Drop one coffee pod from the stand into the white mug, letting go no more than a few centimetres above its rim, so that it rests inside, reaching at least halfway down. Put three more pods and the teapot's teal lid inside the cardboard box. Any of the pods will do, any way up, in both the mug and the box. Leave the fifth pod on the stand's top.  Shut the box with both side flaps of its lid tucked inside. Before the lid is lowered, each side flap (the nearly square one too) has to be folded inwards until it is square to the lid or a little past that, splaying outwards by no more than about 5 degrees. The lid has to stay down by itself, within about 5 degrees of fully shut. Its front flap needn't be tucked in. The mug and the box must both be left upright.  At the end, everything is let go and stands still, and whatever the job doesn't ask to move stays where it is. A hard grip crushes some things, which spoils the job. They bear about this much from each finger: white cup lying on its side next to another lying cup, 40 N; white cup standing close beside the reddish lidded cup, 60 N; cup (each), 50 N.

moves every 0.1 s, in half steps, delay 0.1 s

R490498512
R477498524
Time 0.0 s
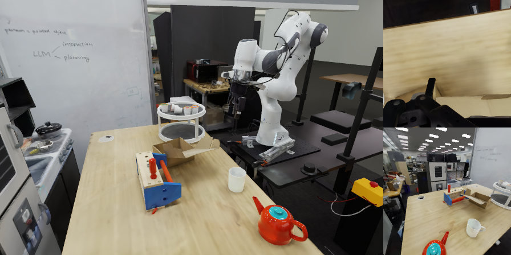C523 R545590492487599490518493402088e648494566

R446494559503500495500
R417490590505500495500
R391486620507500493493
R379484632508500489493
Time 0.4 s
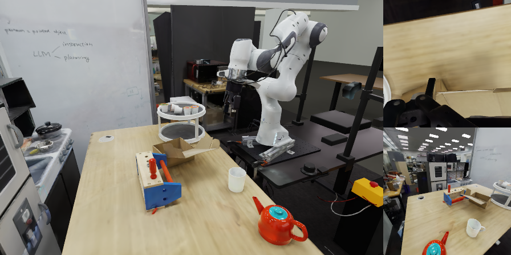C523 R539589499487599491516493402087e646493565

R373484637508500487492
R372484637510500486500
R370484638510500486494
R370486638510498486500
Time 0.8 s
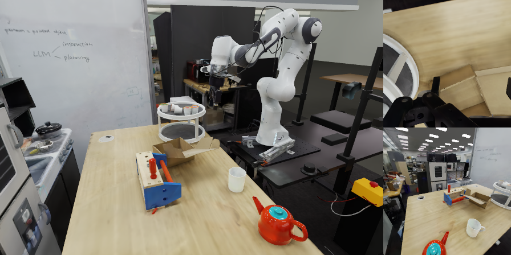C523 R521586519490599493514494401078e637489561

R371486635510498486494
R371486635510498486500
R382488624510498486500
R394490612510498486500
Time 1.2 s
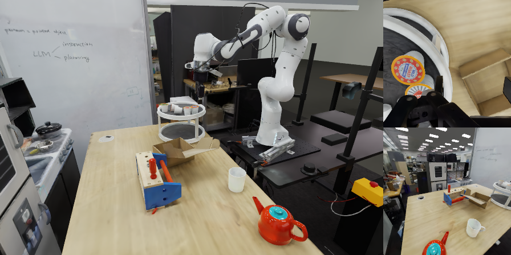C523 R503584539494600496512497401072e622486558

R418492584508498489500
R441494562507496491500
R465496538505496493500
R483496523505496495500
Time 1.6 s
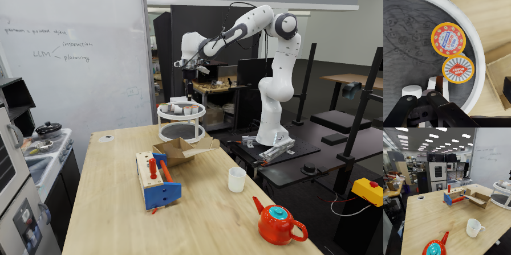C523 R491583550498600498512499401072e609486557

R496496515503496495500
R502494514503496495500
R504494514504496497500
R502496514
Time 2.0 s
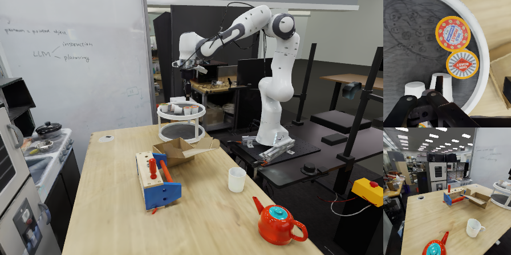C523 R490583551499600499512499401072e607486556

R502498512
R502498510
R501500506
hold
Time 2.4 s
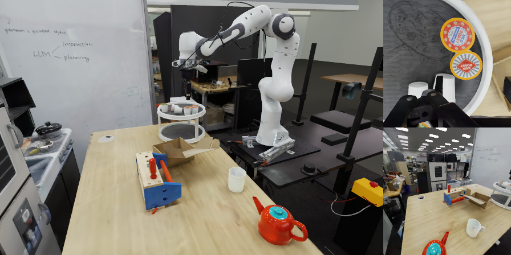C523 R490583552500600500513500401072e607486556

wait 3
R498520498
R498538498
R496568499
R494594499
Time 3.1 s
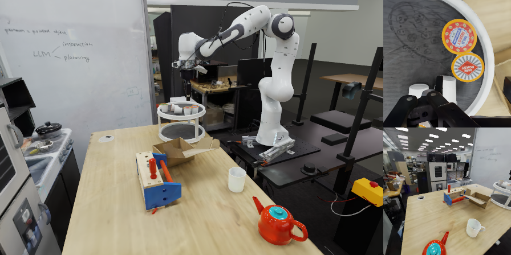C523 R490585553501600501513500401072e605486556

R498590498
R502574498
R504544497
R504520497
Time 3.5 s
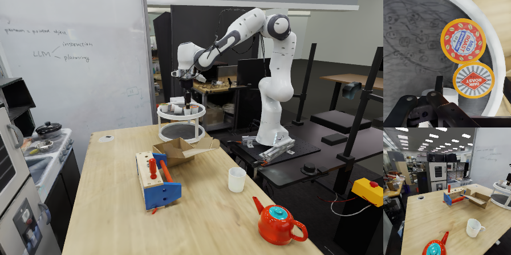C523 R490597553502600501514501401072e601487555

R502506498497502507500
R502500498497502507500
R502502498497502507460
R502504498497500507460
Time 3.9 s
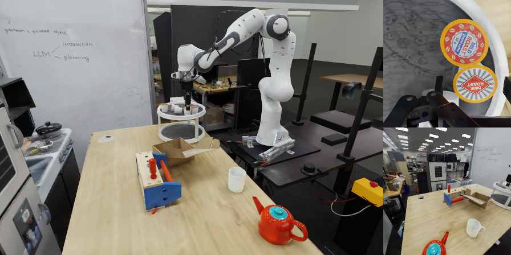C523 R490598553502600502514501401071e600487555

R506504497497500505460
R508502497496500503460
R508498497496502503460
R508498497496502503460
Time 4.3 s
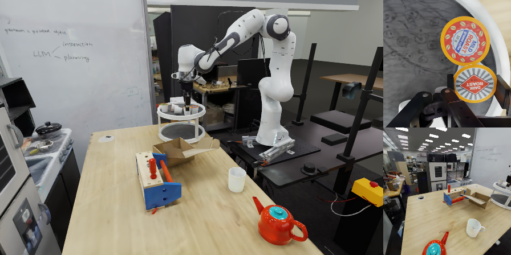C523 R489599553501600501514501401049e600487555

R508484497496502503460
R510468496
R510430496
R512398496
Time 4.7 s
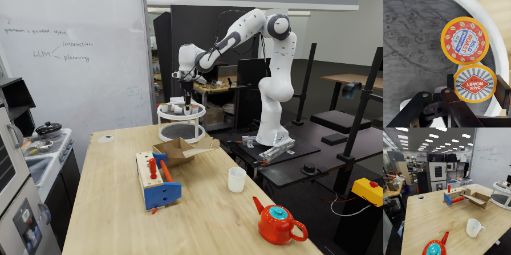C523 R489597553499600501513501401049e602487555

R516384485
R516382475
R532408434
R547438396
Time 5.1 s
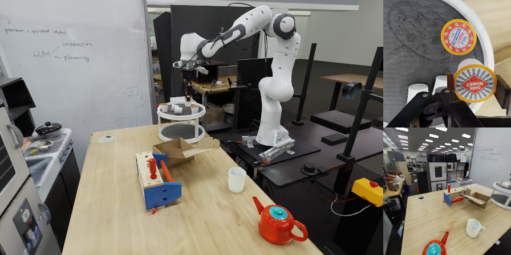C523 R491582552498600500514500401049e609486556

R563470359501502494490
R573492341501504494490
R582508338501506496490
R587514343501506496490
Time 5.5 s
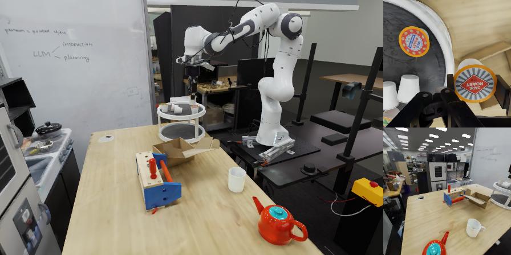C523 R498577533498600499516500401049e615486556

R588516347502506498490
R584514349502506498490
R580514348500508500490
R577514346500508500490
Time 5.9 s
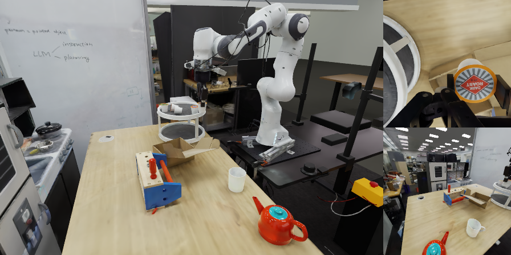C523 R510580509500600500517500401049e618486554

R575514347500508500490
R575514345500508500490
R573516343500506500490
R570520339500506500490
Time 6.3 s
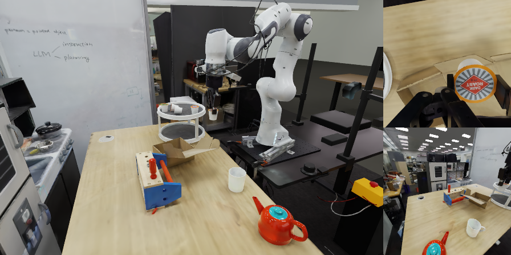C523 R522582487500600500516501401049e619486552

R568520336500506498490
R565518330499508496490
R560530329497508496490
R557544329499506496490
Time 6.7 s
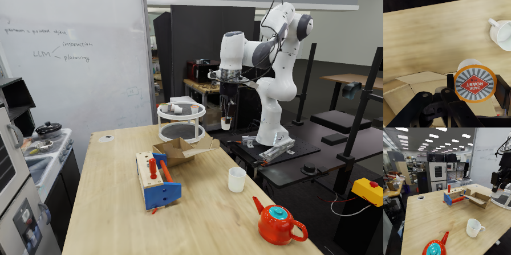C523 R534585466498600501516501401049e617486548

R545580349499506496490
R536608369501506496490
R520622406501506496490
R510624434502506498490
